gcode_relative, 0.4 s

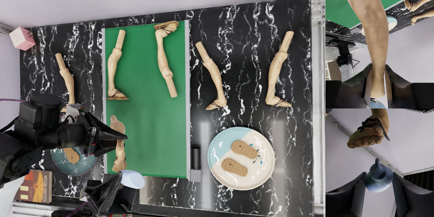R 299 -35 302, 94 -28 -21, 34 60 72, 43. L 368 18 223, -2 -60 -80, 88 -39 27, 20. Camera 453 -198 705, -1 20 -98, -1 -98 -20

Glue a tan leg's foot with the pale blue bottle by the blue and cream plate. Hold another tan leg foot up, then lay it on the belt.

T1 G91 G1 X-13.3 Y-36.1 Z-11.9 A10.0 B-2.8 C-2.9 S0.0
T2 G91 G1 X-0.5 Y-0.1 Z-0.7 A0.0 B-0.3 C0.0 S0.0
